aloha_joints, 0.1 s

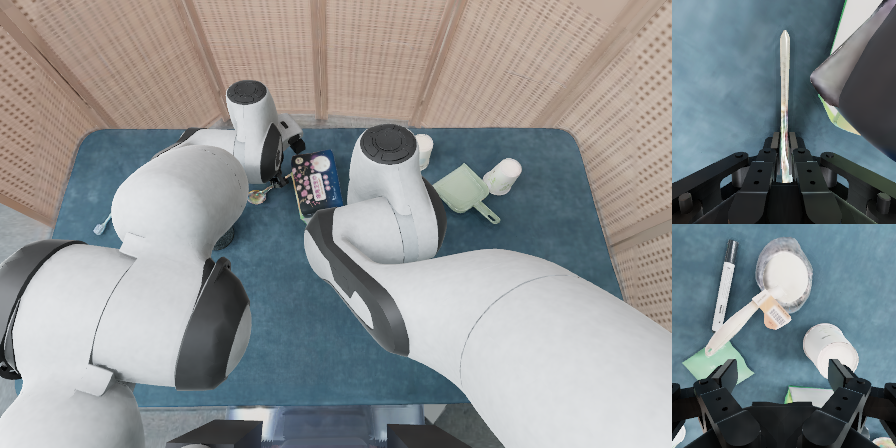R joints 45 7 -25 -134 4 140 131, 482 -80 153, 0 0 -100, -35 94 0, 80. L joints -20 45 13 -95 -14 139 6, 668 143 22, 0 0 -100, -79 -62 0, 7. Camera 230 -18 856, 36 0 -93, 2 -100 1
[-0.353, 0.787, 0.220, -1.666, -0.238, 2.419, 0.099, 0.08, 0.784, 0.116, -0.438, -2.345, 0.069, 2.449, 2.292, 0.94]

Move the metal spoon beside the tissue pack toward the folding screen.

[-0.366, 0.698, 0.239, -1.696, -0.218, 2.362, 0.091, 0.00, 0.784, 0.116, -0.438, -2.345, 0.069, 2.449, 2.292, 0.94]
